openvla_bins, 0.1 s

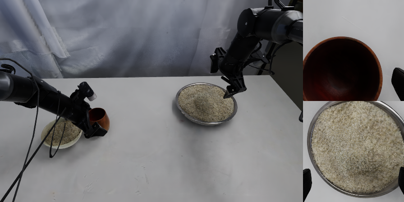R 232 -62 582, -2 52 86, 21 84 -50, 100. L -184 72 593, 48 42 77, 56 53 -64, 100. Camera 495, -2 -74 -67

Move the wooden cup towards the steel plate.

128 128 128 128 128 128 255 128 128 127 128 128 128 255
